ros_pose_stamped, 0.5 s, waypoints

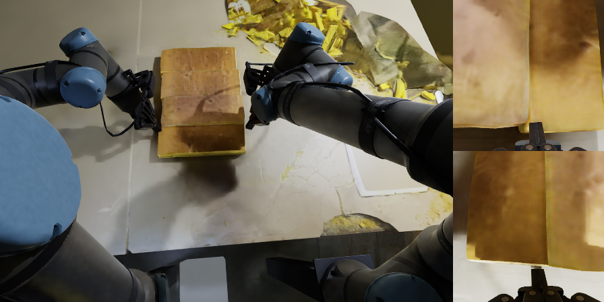R 484 -106 35, -29 39 -87, 95 1 -31, 0. L 491 187 35, -29 -39 -87, -95 1 31, 0. Camera 133 20 744, 35 -6 -93, -8 -100 3
right_pose: {position: {x: 0.4844, y: -0.1062, z: 0.0349}, orientation: {x: -0.703, y: -0.665, z: -0.028, w: 0.249}}
right_gripper: {position: 0.0000}
left_pose: {position: {x: 0.4911, y: 0.1869, z: 0.0348}, orientation: {x: 0.704, y: -0.664, z: 0.029, w: 0.250}}
left_gripper: {position: 0.0001}

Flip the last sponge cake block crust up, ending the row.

right_pose: {position: {x: 0.5202, y: -0.1467, z: 0.1435}, orientation: {x: -0.686, y: -0.676, z: -0.152, w: 0.221}}
right_gripper: {position: 0.0647}
left_pose: {position: {x: 0.5222, y: 0.2278, z: 0.1442}, orientation: {x: 0.687, y: -0.675, z: 0.152, w: 0.221}}
left_gripper: {position: 0.0655}
